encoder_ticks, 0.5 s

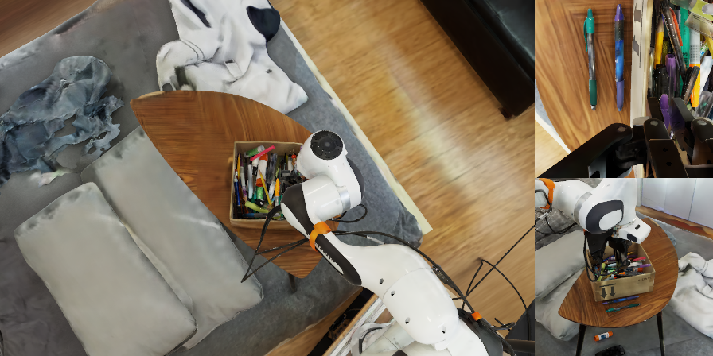R joints -9 -16 -13 -128 2 117 29, 457 -171 155, 6 6 -100, 76 64 8, 9. Camera 298 149 1503, 17 -19 -97, -74 -67 0
1948,1870,1898,592,2071,3378,2376,9

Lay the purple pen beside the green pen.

1925,1788,1897,508,2031,3399,2377,0
